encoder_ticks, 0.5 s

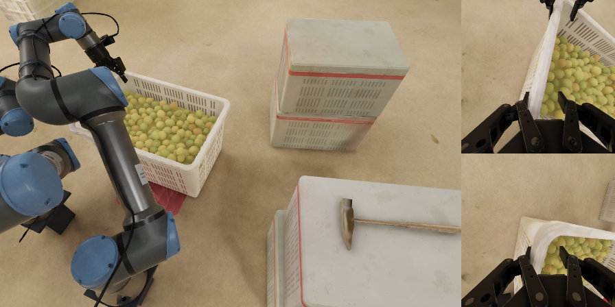R joints -43 -145 -37 -108 75 35, 543 327 279, 6 -43 -90, 44 -80 41, 56. L joints -36 -42 -156 -66 58 31, 324 277 283, 53 -13 -84, 44 -80 40, 57. Camera 42 -585 1073, 48 32 -82, 56 -83 0
1559,396,1623,819,2901,2448,56,1638,1565,278,1301,2703,2396,57

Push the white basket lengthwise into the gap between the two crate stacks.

1558,396,1624,816,2900,2448,56,1637,1563,277,1300,2699,2397,56
